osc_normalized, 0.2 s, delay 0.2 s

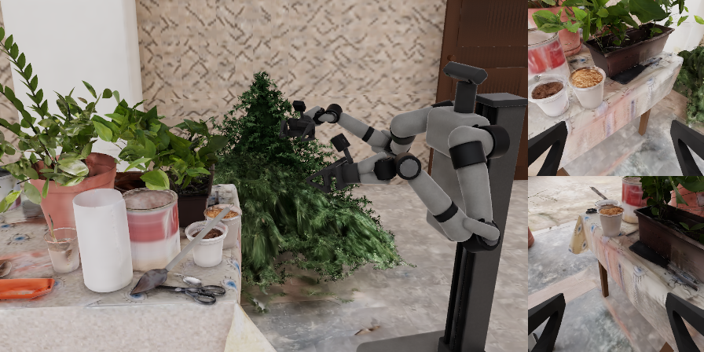R 461 -421 210, 65 72 -25, 74 -67 -1, 89. L 536 102 248, 65 -71 -26, -74 -67 0, 89. Base. Camera 1014 1441 764, -22 -91 -34, -97 23 0

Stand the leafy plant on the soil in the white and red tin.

[0.000, 0.000, 0.000, 0.000, 0.000, 0.000, -0.97, 0.000, 0.000, 0.000, 0.000, 0.000, 0.000, -0.98, 0.060, -0.017, 0.013]
